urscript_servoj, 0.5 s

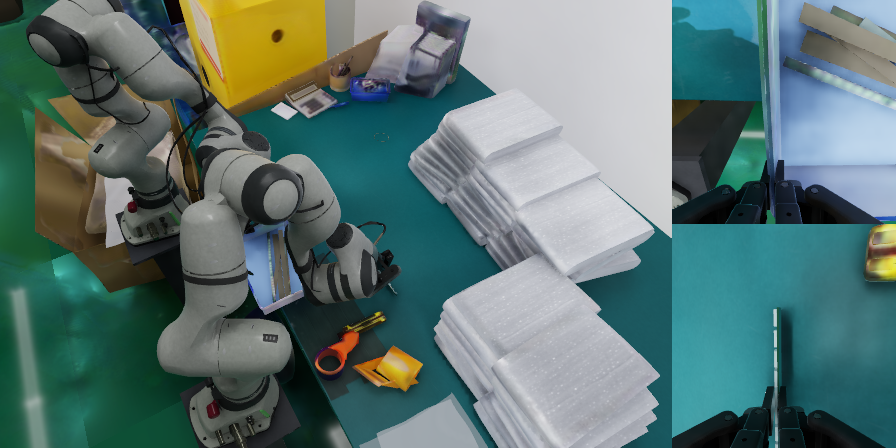R joints 60 30 -49 -151 -40 203 151, 483 -214 28, 42 0 -91, -91 2 -42, 7. L joints -57 -14 5 -161 -15 134 -40, 159 75 114, -29 2 -96, -1 -100 -2, 6. Camera 28 -723 1190, 30 51 -81, 86 -51 0
servoj([1.0498, 0.5265, -0.8628, -2.6341, -0.6983, 3.5354, 2.6330]) # right
rq_move(236) # right
servoj([-0.9862, -0.2377, 0.0959, -2.8132, -0.2629, 2.3396, -0.6997]) # left
rq_move(238) # left

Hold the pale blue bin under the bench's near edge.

servoj([1.0133, 0.5023, -0.8113, -2.6455, -0.6152, 3.5164, 2.5438]) # right
rq_move(255) # right
servoj([-0.8437, -0.0958, 0.2298, -2.7083, -0.1900, 2.3397, -0.4684]) # left
rq_move(255) # left
